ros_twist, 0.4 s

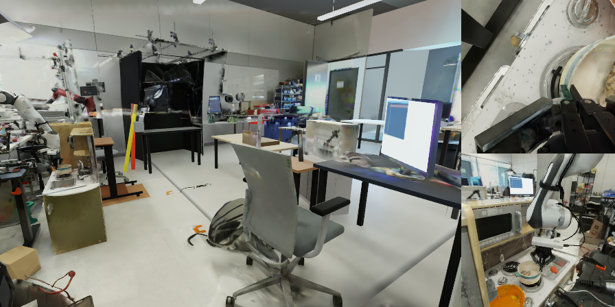R 517 29 100, -9 24 -97, 79 61 8, 4. Camera 920 -2489 691, 47 86 -22, 88 -48 0

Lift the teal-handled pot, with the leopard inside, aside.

twist: {linear: {x: -0.029, y: -0.021, z: -0.017}, angular: {x: -0.04, y: 0.02, z: 0.00}}
gripper: {position: 0.000}
